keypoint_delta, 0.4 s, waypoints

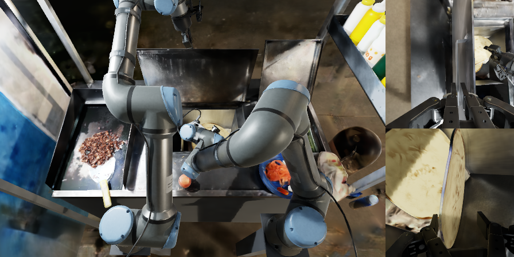R 103 1016 603, 46 81 37, 58 -59 56, 61. L -20 614 849, 26 96 -9, -1 -9 -100, 9. Camera 1181, -2 83 55, 100 2 0

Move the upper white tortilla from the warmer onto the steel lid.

R508480500516476534477509498 L500500500500500505500499496
